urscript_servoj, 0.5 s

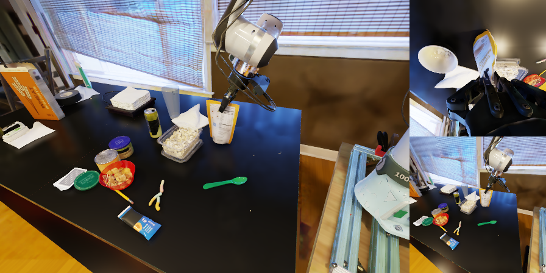R joints 13 17 -22 -134 74 159 -87, 556 -91 167, 40 19 -90, -24 97 9, 16. Camera 195 479 528, 51 -62 -60, -80 -60 -5
servoj([0.2331, 0.3037, -0.3791, -2.3466, 1.2845, 2.7831, -1.5151])
rq_move(209)

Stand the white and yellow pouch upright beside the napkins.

servoj([0.2364, 0.3101, -0.3789, -2.3506, 1.2778, 2.7916, -1.5088])
rq_move(150)
